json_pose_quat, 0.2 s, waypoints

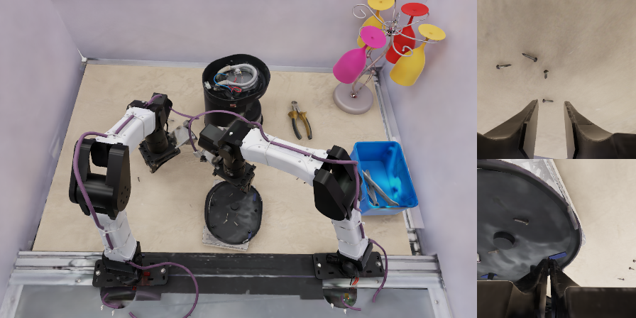R 212 -11 81, 0 -2 -100, 81 -59 1, 4. L 309 265 49, -1 1 -100, -84 -54 0, 25. Camera -146 61 956, 46 -6 -88, -4 -100 5
{"right": {"position": [0.212, -0.011, 0.081], "rotation": [0.010, 0.892, 0.451, -0.006], "gripper": 0.004}, "left": {"position": [0.309, 0.265, 0.049], "rotation": [0.000, -0.877, 0.480, 0.005], "gripper": 0.025}}

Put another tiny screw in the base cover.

{"right": {"position": [0.208, 0.006, 0.064], "rotation": [0.003, 0.908, 0.419, -0.003], "gripper": 0.000}, "left": {"position": [0.316, 0.265, 0.014], "rotation": [0.000, -0.862, 0.507, 0.007], "gripper": 0.026}}
